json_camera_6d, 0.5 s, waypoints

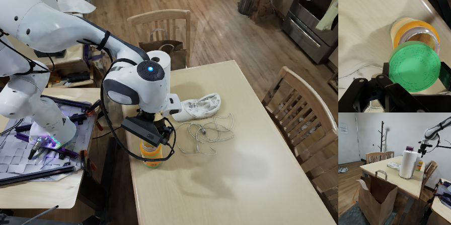R -53 89 812, -2 57 82, -86 -42 28, 69. Camera 938, -1 -57 -82
{"arm": {"position": [-0.053, 0.089, 0.812], "rotation": [-0.506, 0.703, -0.500, -0.863, -0.424, 0.276], "gripper": 0.069}}

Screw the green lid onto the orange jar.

{"arm": {"position": [-0.076, 0.096, 0.821], "rotation": [-0.494, 0.714, -0.496, -0.869, -0.404, 0.285], "gripper": 0.029}}
